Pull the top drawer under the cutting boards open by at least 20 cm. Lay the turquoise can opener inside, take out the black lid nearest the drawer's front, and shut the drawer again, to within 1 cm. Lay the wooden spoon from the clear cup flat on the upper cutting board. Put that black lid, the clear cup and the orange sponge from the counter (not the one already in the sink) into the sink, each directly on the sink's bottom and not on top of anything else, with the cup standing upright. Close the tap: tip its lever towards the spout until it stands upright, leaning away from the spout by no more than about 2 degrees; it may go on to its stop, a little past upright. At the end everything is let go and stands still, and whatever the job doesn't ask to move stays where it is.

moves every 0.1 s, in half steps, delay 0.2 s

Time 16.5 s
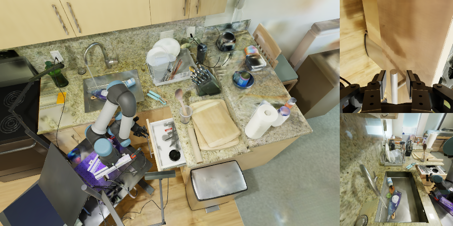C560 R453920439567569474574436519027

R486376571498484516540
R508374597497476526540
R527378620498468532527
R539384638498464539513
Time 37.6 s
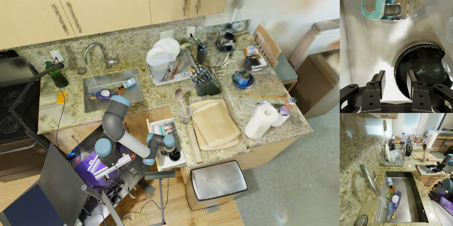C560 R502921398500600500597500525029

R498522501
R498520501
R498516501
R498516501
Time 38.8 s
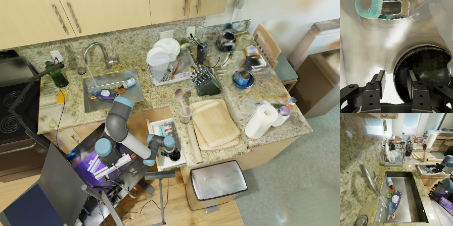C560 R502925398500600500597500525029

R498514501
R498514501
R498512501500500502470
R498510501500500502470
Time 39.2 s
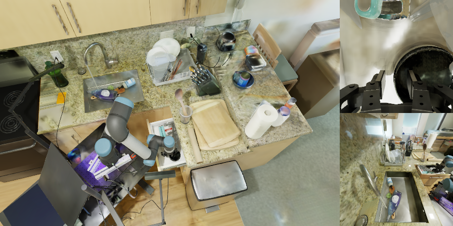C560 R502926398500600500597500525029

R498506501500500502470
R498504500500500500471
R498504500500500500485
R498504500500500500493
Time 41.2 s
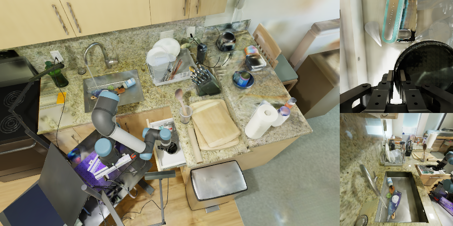C560 R493907409500600500597500525007

R427418601
R426416603
R426416605
R443436578
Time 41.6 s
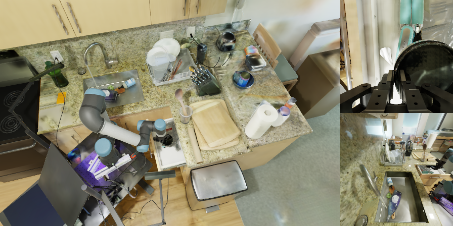C560 R485898419500600500597500525007

R462454552
R478472528
R490482514
R497488505
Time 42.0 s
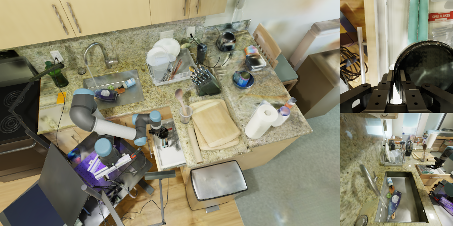C560 R477890430500600500597500525007

R501492502
R502494500
R502496500
hold
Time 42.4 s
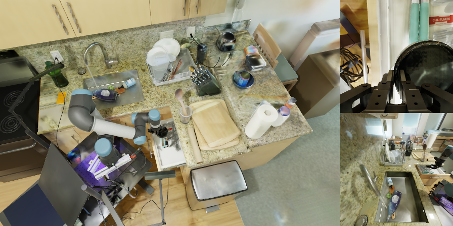C560 R477889431500600500597500525007

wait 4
R500500508
R499498535
R497496578
R487492629
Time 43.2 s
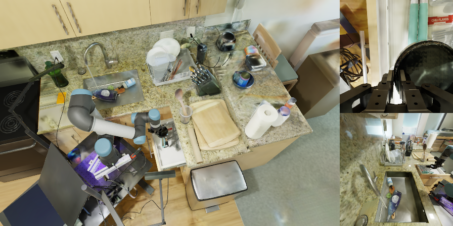C560 R477889431500600500597500525007

R472490681
R449488731
R416490770
R425494718
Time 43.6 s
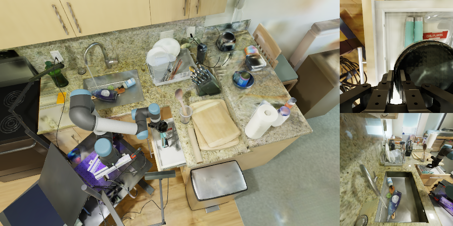C560 R476888444501600500597499525007

R394494735
R358496748
R379498698
R342500713
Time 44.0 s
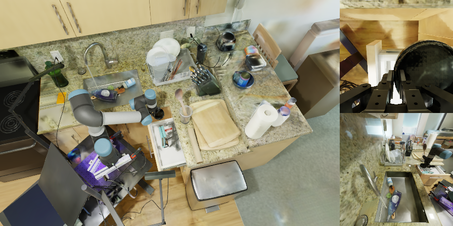C560 R467886474501600500597499525007

R308504717
R341504670
R311506672
R298508661
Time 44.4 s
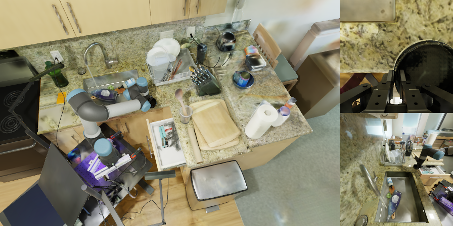C560 R446886503501600500597499525007

R337508621
R331508611
R345510590
R370508570
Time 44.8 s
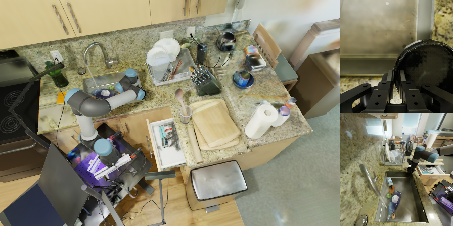C560 R425886521501600500597499525007

R407508548
R443506529
R469506515
R484506506
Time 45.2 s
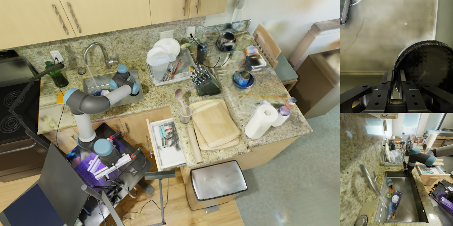C560 R412886528501600500597499525007

R493506502
R496504499
hold
hold
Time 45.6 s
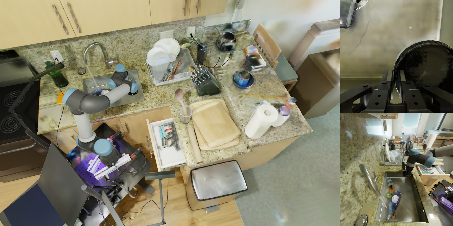C560 R409887530501600500597499525007

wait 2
R503520503
R508574510
R509644515
R509712513
R503754503
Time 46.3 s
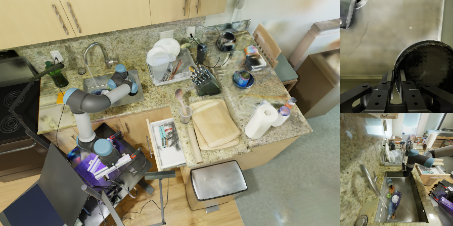C560 R409890530500600500597500525007

R501708496
R496696484
R494652482
R496606484
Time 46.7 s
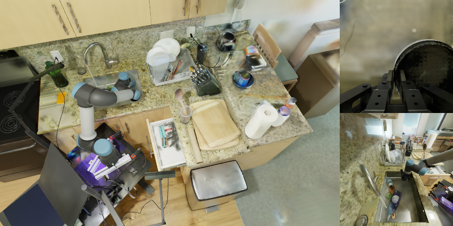C560 R409919532500600500597500525007

R497568487
R498536491
R500518494
R501510496
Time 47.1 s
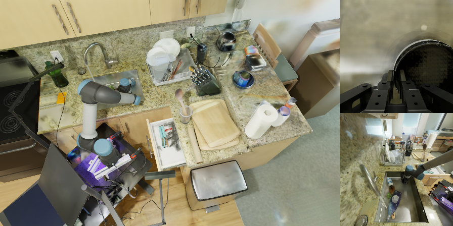C560 R409930530501600500597500525007

R501506496
R500504498
hold
hold
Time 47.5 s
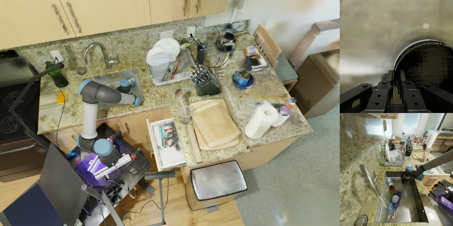C560 R409932530500600500597500525007

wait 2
R500504500
R500510500
R500512500
R500514500
R500510500500500500523
R500506500500500500523
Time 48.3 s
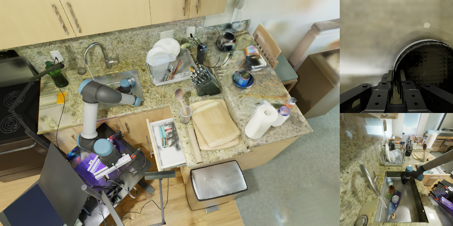C560 R409933530500600500597500525007

R500504500500500500523
R500502500500500500523
R500476500500500500511
R500450500
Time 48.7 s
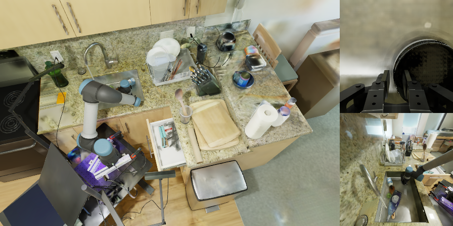C560 R409934530500600500597500525025

R500408500500500500470
R500372502502500500470
R502346499502502500470
R505330495502504500490
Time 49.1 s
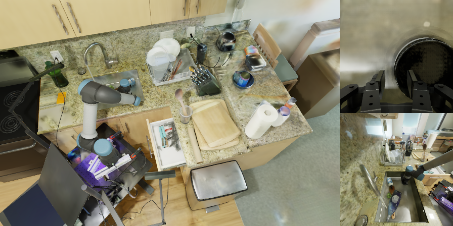C560 R409928529500600499597500525029

R515328473504512499485
R525330453505520497500
R535346427507530496500
R543360404507538496500
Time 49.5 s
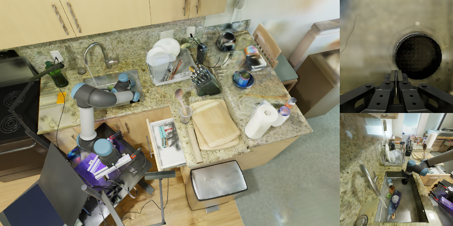C560 R409911528500600499597500523001

R550376385509544496499
R553386373510548494499
R555392367510552494499
R556396364510552494499
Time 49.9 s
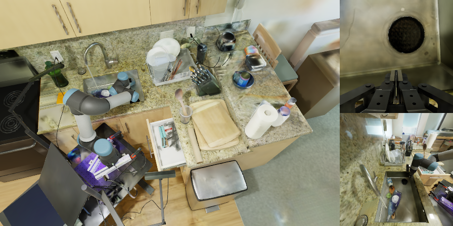C560 R415894518502600502600498509001

R553406373508550494499
R549414382507546496499
R534438416505532497499
R521458443505522497499
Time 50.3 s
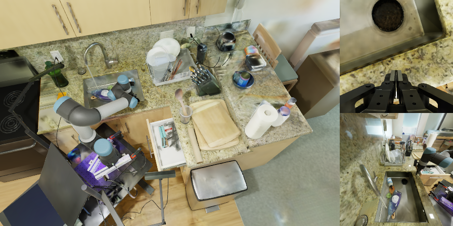C560 R421882502505600505599496488001

R510476468502512499499
R504486485502506499499
R502492492
R501494496
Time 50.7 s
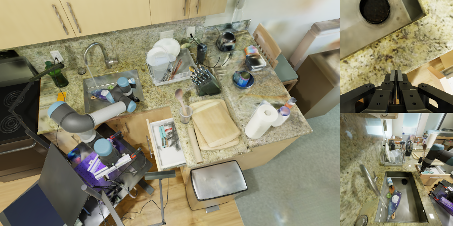C560 R425877494506600507597495477001

R500496498
hold
hold
hold
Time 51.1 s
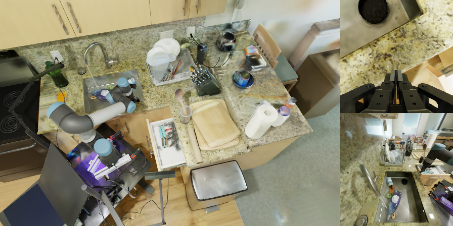C560 R425876493507600507597495476001

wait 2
R505508497500504500499
R518526486502518499499
R538554466505538497499
R558582443508562494499
R573608418510582492499
R579624392515600489499
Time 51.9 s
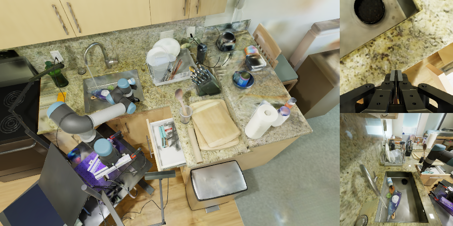C560 R427878491508599508595495470001

R574632372518612488499
R563628359519618488499
R548616353519616488499
R530600361519608488499
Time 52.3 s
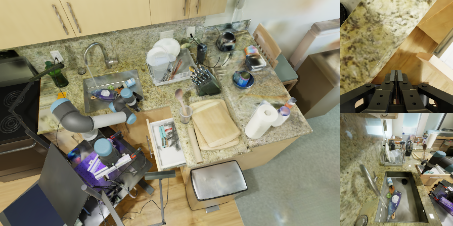C560 R436892480515598509576494436001

R517578378517592490499
R507556407513570491499
R501536438508546494499
R501520463505526497499
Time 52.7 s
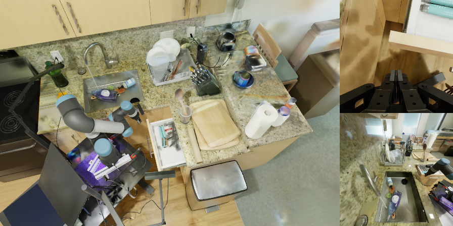C560 R441905464524597508540498408001

R501510480502514499499
R501506490500506500499
R501504494
R500502498
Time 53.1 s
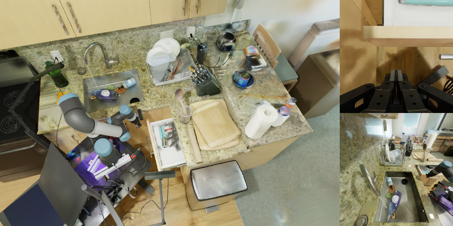C560 R441908458526596507526500403001

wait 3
R504510501501500496499
R508522502501500494499
R510532502502500490499
R511540505503500488499
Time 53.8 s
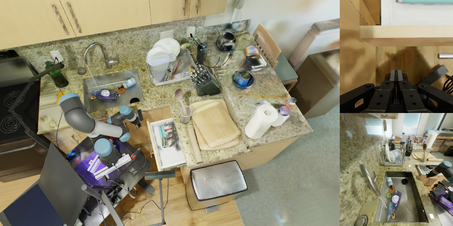C560 R441909457527596506525500403001

R513542505503500488499
R513544505503500488499
R513544505505498489499
R513546505505498489499
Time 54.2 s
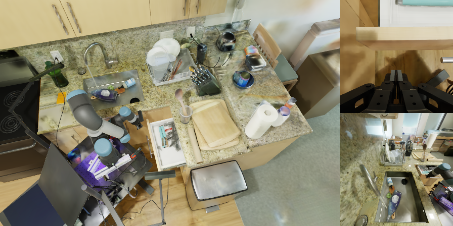C560 R443914458532595508524500403001

R511546505503498488499
R512546503503498488499
R514546503503500488499
R514546503503500488499
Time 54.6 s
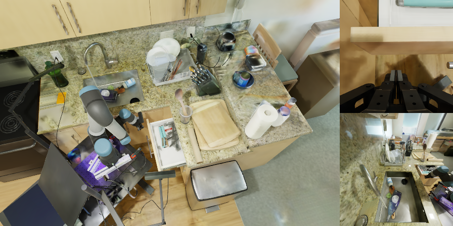C560 R445919458536593509525500403001

R513546505503500488499
R513546505503500488499
R515544506503498488499
R519542507503498488499
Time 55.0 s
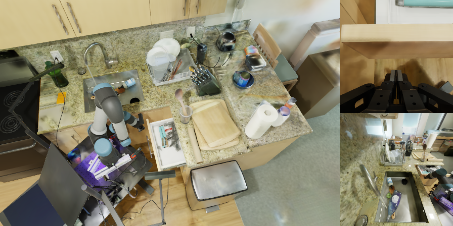C560 R447924459540591510525500403001

R527532509502498490499
R534524511502498492499
R542514513
R546508514
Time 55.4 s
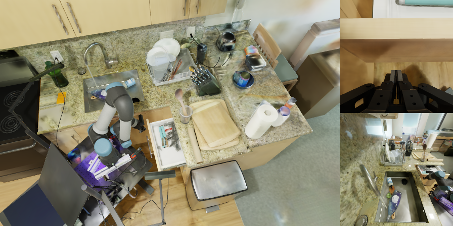C560 R449929459544589511525500403001

R548504514
R550502515
R550500515
R552498515
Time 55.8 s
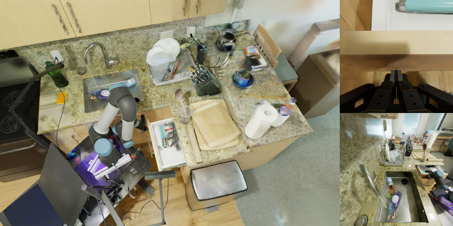C560 R454931460545588511525500403001

R552496515
R552496515
R552496515
R552496515
